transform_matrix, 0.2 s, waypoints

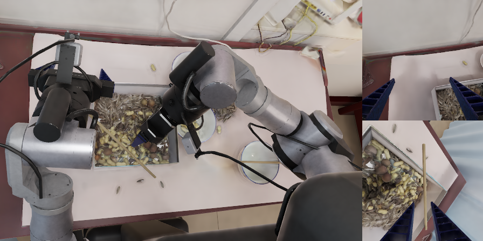R 267 87 155, -35 36 -87, -61 61 50, 32. L 435 229 204, 79 -11 -61, -13 -99 1, 103. Camera 150 201 862, 22 -30 -93, -7 -95 29
right matrix: -0.710 -0.613 -0.345 0.267 -0.704 0.615 0.356 0.087 -0.006 0.496 -0.868 0.155; gripper: 0.032
left matrix: 0.605 -0.130 0.786 0.435 -0.070 -0.991 -0.110 0.229 0.793 0.012 -0.609 0.204; gripper: 0.103

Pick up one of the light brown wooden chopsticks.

right matrix: -0.711 -0.613 -0.346 0.265 -0.703 0.615 0.356 0.090 -0.005 0.496 -0.868 0.149; gripper: 0.031
